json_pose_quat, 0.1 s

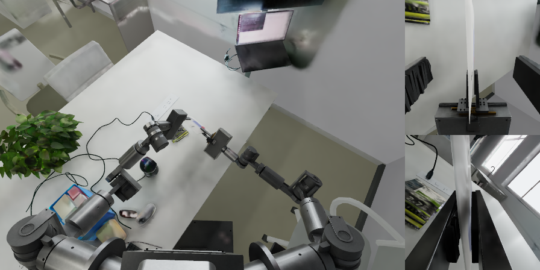R 648 -33 149, 67 74 0, 57 -51 64, 7. L 641 60 232, 48 -43 -77, 57 -51 64, 71. Camera 38 -46 1321, 44 1 -90, 3 -100 1
{"right": {"position": [0.648, -0.033, 0.149], "rotation": [0.052, -0.510, -0.491, -0.704], "gripper": 0.007}, "left": {"position": [0.641, 0.060, 0.232], "rotation": [0.313, 0.858, 0.384, 0.138], "gripper": 0.071}}

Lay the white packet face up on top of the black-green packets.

{"right": {"rotation": [0.053, -0.511, -0.491, -0.704], "gripper": 0.003}, "left": {"position": [0.657, 0.045, 0.204], "rotation": [0.312, 0.858, 0.384, 0.138], "gripper": 0.042}}
